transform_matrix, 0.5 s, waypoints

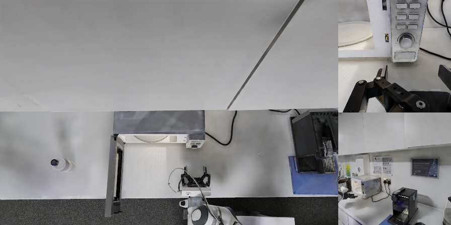R 410 277 89, 95 3 -31, 3 -100 0, 87. Camera 270 402 1532, 28 1 -96, 3 -100 0
matrix: 0.306 0.029 0.952 0.410 0.006 -1.000 0.028 0.277 0.952 -0.003 -0.306 0.089; gripper: 0.087

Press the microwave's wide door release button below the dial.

matrix: 0.310 0.020 0.951 0.411 0.000 -1.000 0.021 0.278 0.951 -0.006 -0.310 0.089; gripper: 0.088
